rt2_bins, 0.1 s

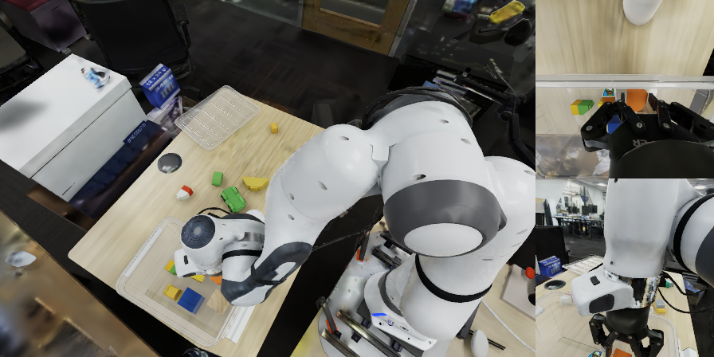R 426 241 66, 0 0 -100, -98 -17 0, 56. Camera 203 311 939, 31 -40 -86, -79 -61 0

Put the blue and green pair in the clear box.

0 128 128 128 128 128 128 92
